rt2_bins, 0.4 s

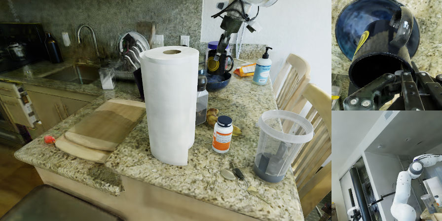R 752 -90 168, 23 19 -96, -64 77 0, 7. Camera 238 571 395, 69 -50 -52, -60 -80 -3

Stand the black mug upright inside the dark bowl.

0 130 127 127 128 128 128 254
